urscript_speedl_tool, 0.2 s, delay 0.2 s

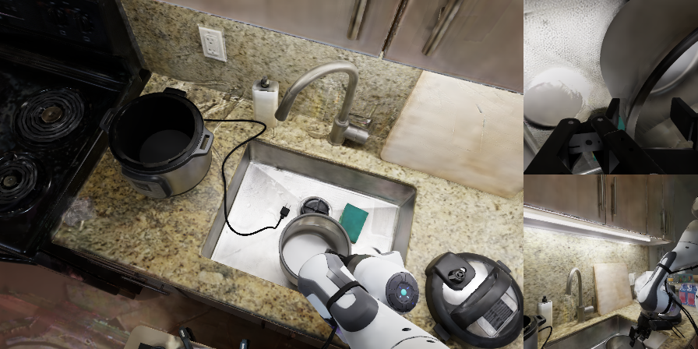R 207 986 222, -13 92 36, -86 -29 43, 49. Camera 1105, 0 90 44, 100 0 0

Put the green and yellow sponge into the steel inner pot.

speedl(in_tool([0.001, -0.001, -0.012, 0.00, 0.00, 0.00]), a=5)
rq_move(110)
